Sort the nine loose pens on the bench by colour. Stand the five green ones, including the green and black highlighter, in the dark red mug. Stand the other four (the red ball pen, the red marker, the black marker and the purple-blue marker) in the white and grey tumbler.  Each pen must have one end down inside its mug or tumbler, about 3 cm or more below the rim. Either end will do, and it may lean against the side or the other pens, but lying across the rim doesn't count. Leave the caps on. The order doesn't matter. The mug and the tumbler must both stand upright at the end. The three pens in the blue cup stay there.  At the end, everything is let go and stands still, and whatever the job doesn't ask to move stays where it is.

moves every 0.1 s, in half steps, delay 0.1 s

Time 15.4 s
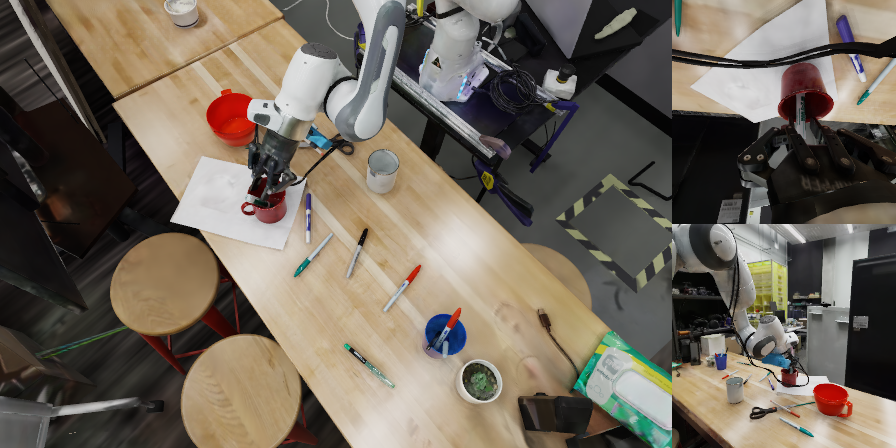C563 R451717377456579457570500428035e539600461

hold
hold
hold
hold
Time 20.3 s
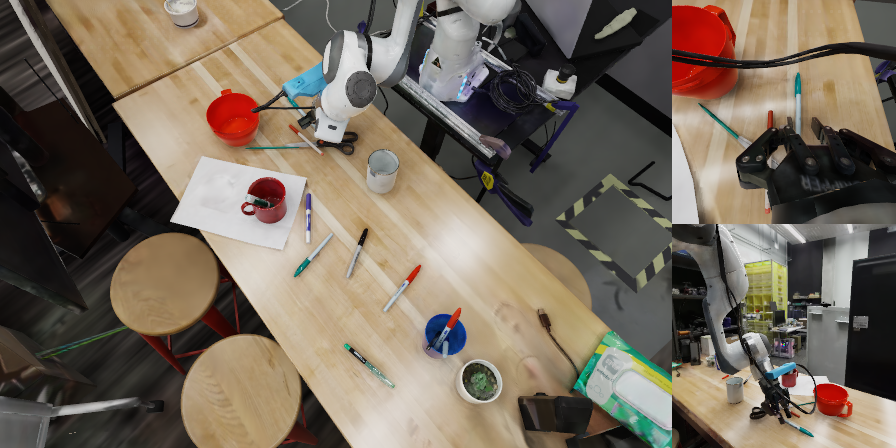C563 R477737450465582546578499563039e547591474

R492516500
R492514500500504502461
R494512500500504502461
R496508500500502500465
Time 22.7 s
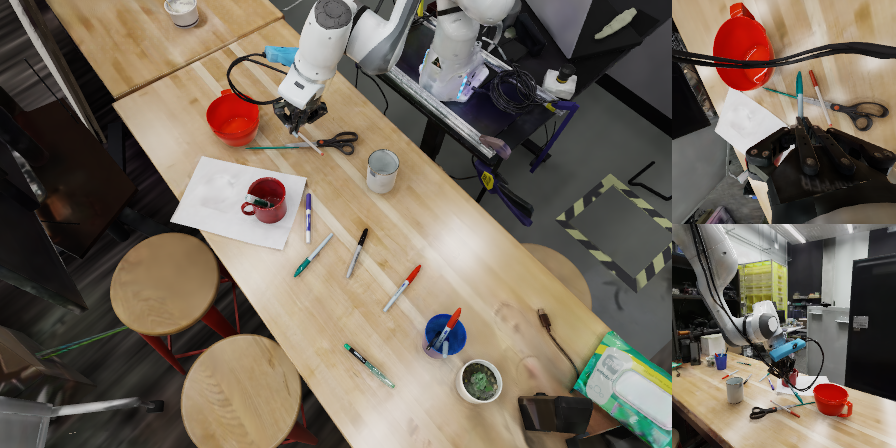C563 R468713419470595495593530522009e559586482

R468386367430530486492
R468390367433528482492
R468394367433526480492
R466410369433522478492
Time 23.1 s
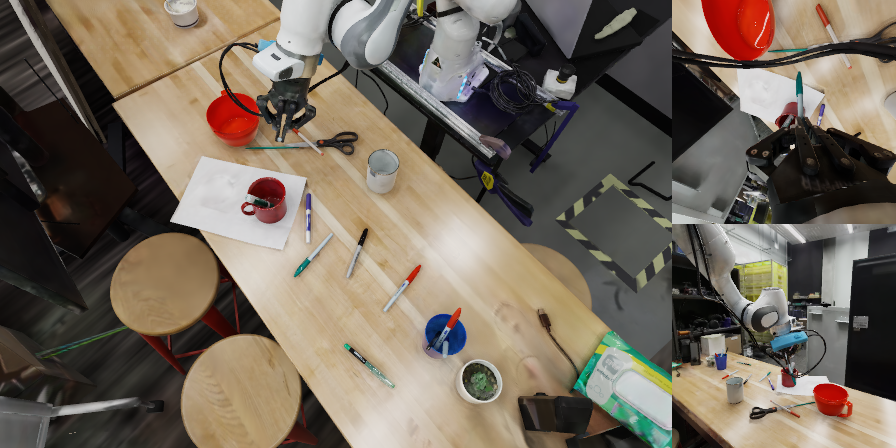C563 R463698401474590466597525492009e561586482

R464426371433520476492
R468456385443514478492
R469478397453508480492
R477498417468500487492
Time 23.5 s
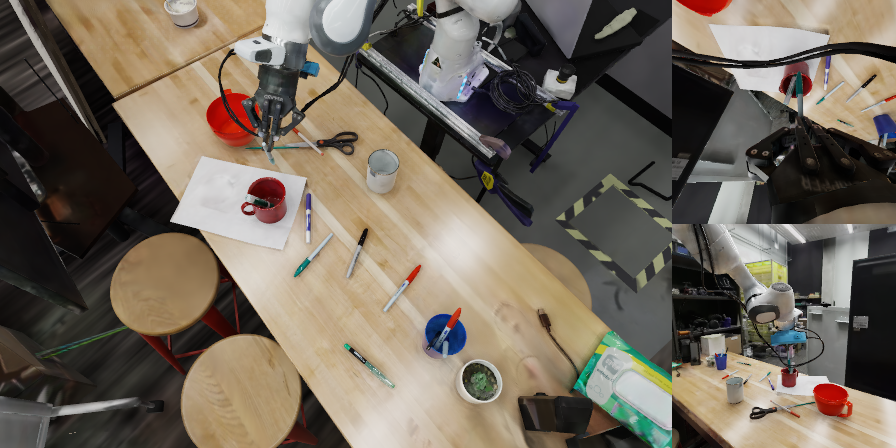C563 R459688385477578442596508472009e558587479

R482508433478496493492
R490504450486494498492
R495496460490492500492
R501488468492492502492
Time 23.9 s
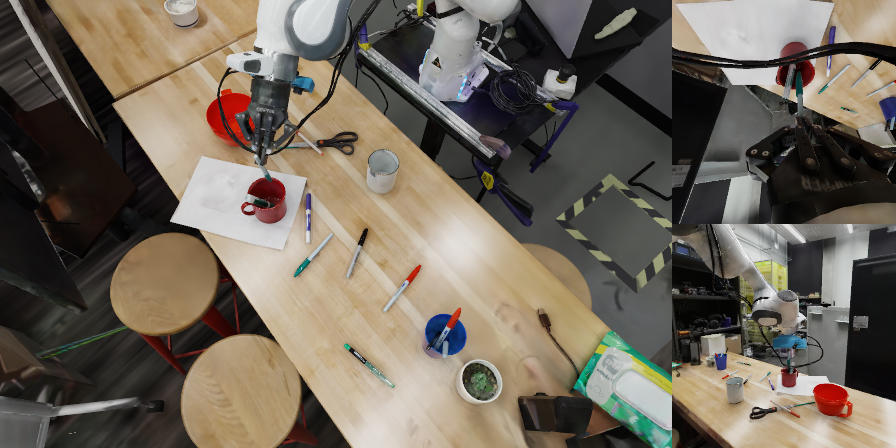C563 R456691379479574436595500469009e553589475

R503482472492492502492
R505482474492492502492
R505482476494492502492
R503486480496492502492
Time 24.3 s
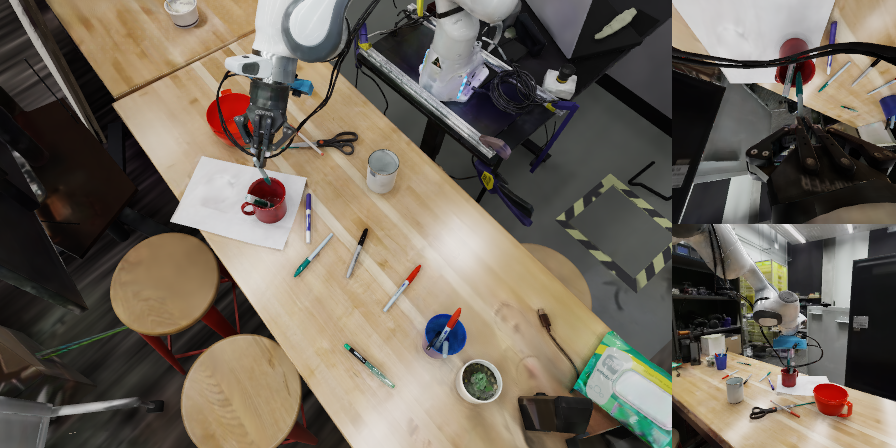C563 R456690378479573435595500470009e552589474

R500492488
R500498496
hold
hold
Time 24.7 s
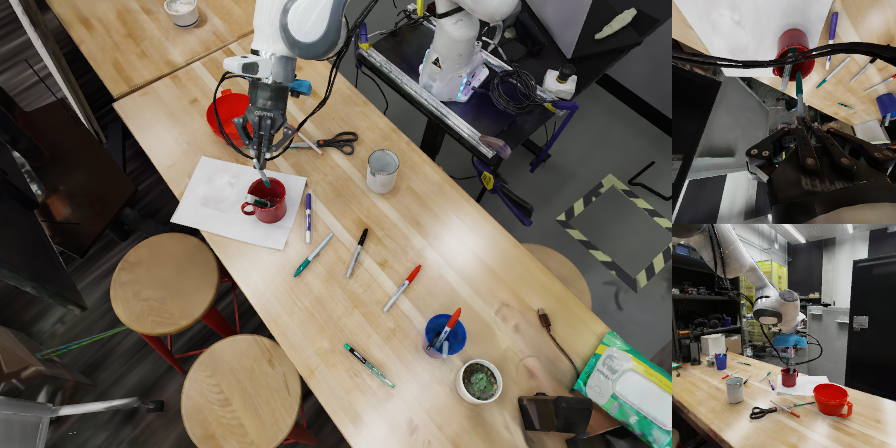C563 R456688376481572433596500472009e552589474

hold
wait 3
R500506500
R502512502
R502530504
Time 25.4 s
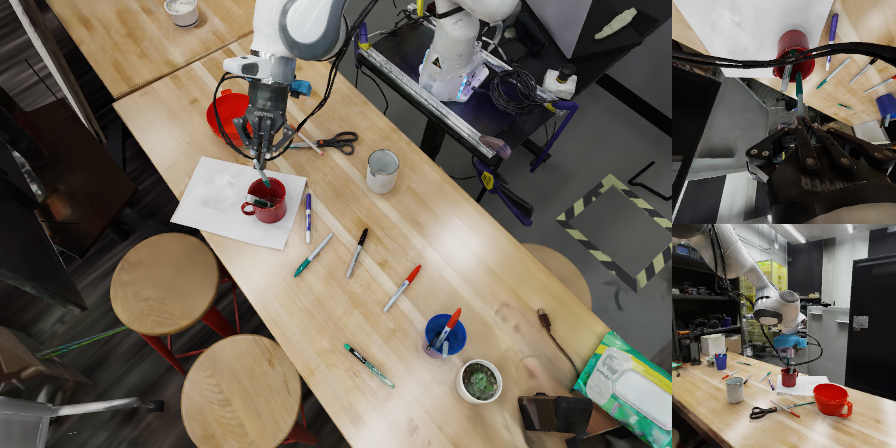C563 R456689376481572433596500473009e552590474

R502546504
R502564504
R500574504
R498578504
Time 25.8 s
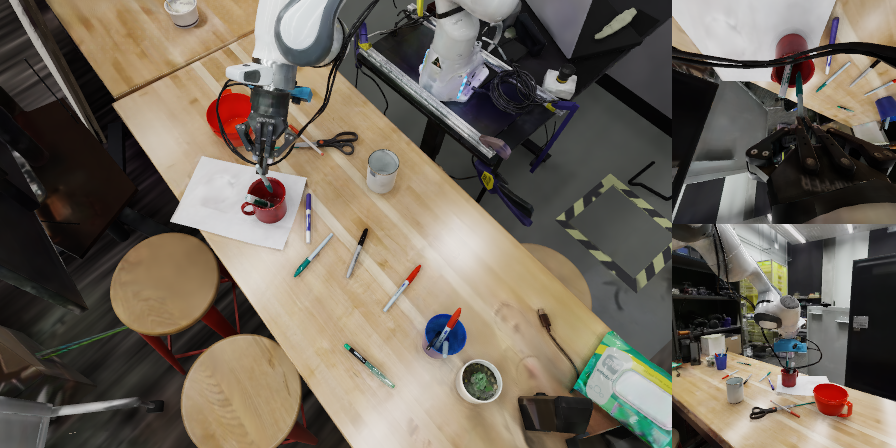C563 R457695376482571432596499473009e549591472

R496576504
R494566500
R494556500
R492538498
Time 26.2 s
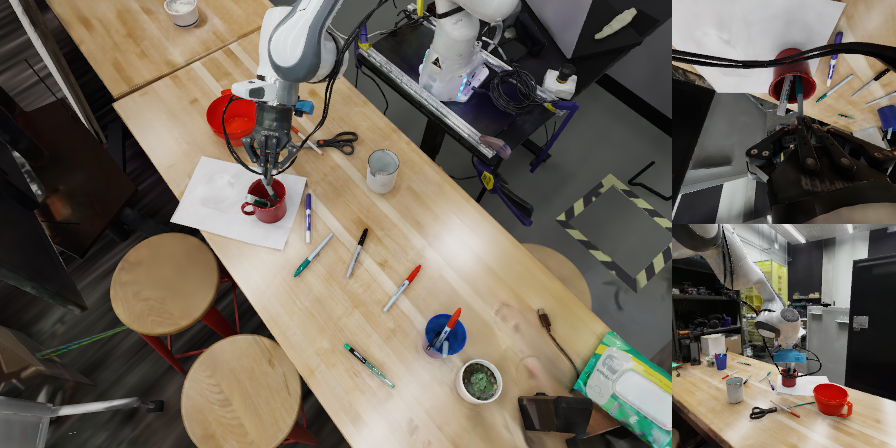C563 R457706376483571432596498474009e545593468

R492526500
R492512500502504504492
R494504502502504504492
R494500502502504504519
